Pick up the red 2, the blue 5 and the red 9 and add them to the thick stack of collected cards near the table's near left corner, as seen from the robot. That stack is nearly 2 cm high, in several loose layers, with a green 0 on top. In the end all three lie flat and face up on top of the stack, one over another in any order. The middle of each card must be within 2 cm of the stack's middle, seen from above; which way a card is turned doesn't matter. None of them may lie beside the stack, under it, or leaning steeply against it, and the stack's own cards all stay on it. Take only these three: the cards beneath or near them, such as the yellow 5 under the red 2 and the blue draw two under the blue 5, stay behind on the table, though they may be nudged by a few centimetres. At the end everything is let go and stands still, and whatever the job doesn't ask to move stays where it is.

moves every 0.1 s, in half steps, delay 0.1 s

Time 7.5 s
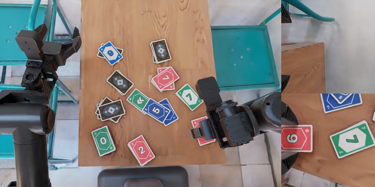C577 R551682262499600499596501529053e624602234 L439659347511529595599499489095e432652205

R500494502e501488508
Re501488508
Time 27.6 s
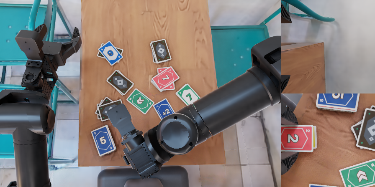C577 R501680247500600500585500552053e576590277 L439659347511529595599499489095e432652205

R500494500e496486504
hold
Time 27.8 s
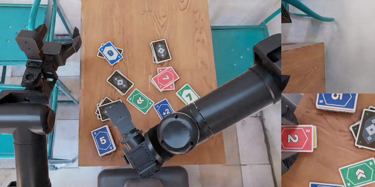C577 R501679248500600500586500552053e576588277 L439659347511529595599499489095e432652205

R502498496
R502498496
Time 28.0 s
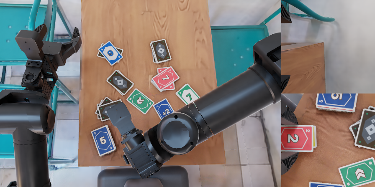C577 R501679248500600500586500552053e576588277 L439659347511529595599499489095e432652205

hold
hold
